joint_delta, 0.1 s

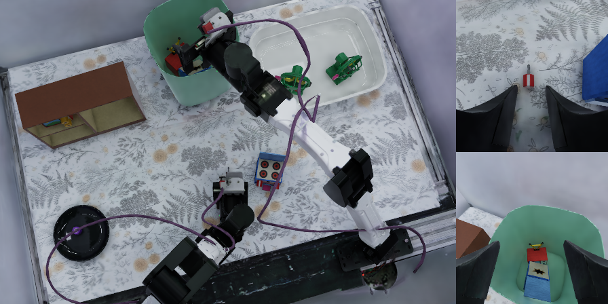R joints 30 129 129 -6 4 4, 586 25 333, 90 43 -10, 43 -90 -5, 91. L joints -60 110 33 49 -40 -19, 288 18 21, 90 -25 -36, -26 -97 0, 38. Camera 57 88 1387, 22 -6 -97, -27 -96 0

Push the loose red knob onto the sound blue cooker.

R500500500500500500501 L514515505529508515499
